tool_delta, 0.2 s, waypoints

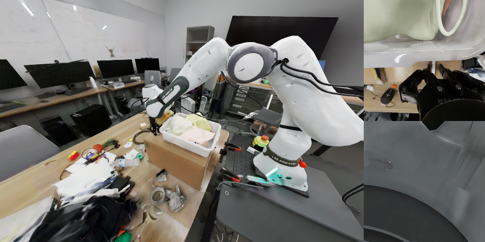R -172 510 563, 0 100 0, -49 0 -87, 28. Camera 789, 1 58 82, 100 -2 0

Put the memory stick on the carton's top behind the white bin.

R501500489500500500501
